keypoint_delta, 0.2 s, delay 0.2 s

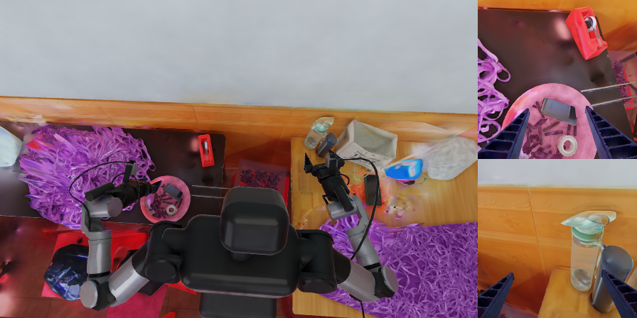R 354 1119 413, -19 29 94, 98 2 20, 103. L -365 1137 289, 34 74 57, 94 -27 -22, 71. Camera 1333, 1 95 32, 100 -1 0

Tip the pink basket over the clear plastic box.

L385528457495514459564528406
